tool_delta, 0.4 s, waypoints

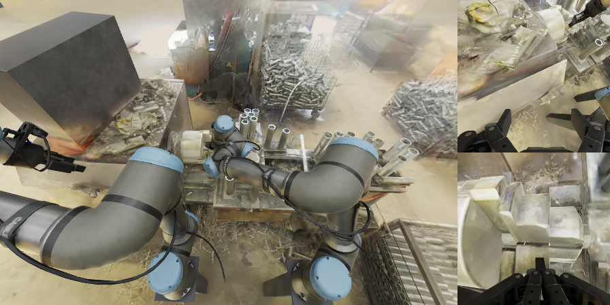R -70 770 649, -17 93 33, 99 17 3, 0. L -543 529 373, 39 85 34, 83 -17 -52, 88. Camera 1857, 0 77 64, 100 -1 0

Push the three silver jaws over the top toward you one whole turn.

R489501504499505499501 L500500500
